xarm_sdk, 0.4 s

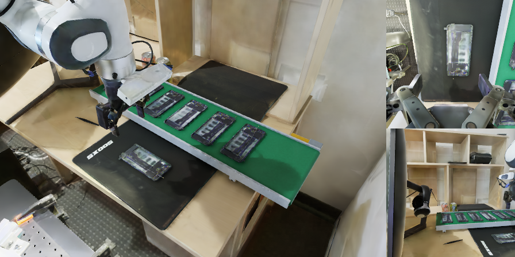R 429 -11 177, 1 0 -100, 100 -1 1, 88. Camera 102 -468 646, 60 44 -67, 59 -81 -1
arm.set_servo_cartesian([429.3, -11.4, 176.6, 179.7, -0.1, 89.4])
arm.set_gripper_position(848)

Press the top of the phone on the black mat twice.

finish()
